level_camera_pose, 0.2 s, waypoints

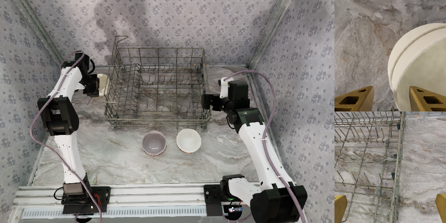R 202 667 462, -17 64 75, 98 13 11, 93. L -376 813 616, 5 97 24, -7 -24 97, 35. Camera 902, -1 86 51, 100 1 0
R550667366483564575598513511093 L406703404505597524493476597035

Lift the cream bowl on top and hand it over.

L406704405505597526493475597034
